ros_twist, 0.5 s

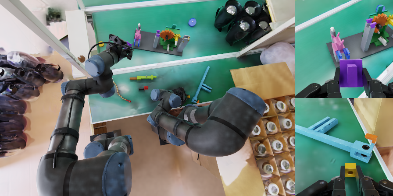R 228 -422 15, -11 -86 -49, -99 13 0, 18. L 548 -35 261, 58 -49 -65, -64 -76 0, 34. Camera 140 -14 994, 13 -11 -99, -18 -98 8

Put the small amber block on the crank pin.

right_twist: {linear: {x: 0.001, y: 0.000, z: 0.030}, angular: {x: 0.00, y: 0.00, z: 0.00}}
right_gripper: {position: 0.000}
left_twist: {linear: {x: 0.000, y: 0.000, z: 0.000}, angular: {x: 0.00, y: 0.00, z: 0.00}}
left_gripper: {position: 0.000}
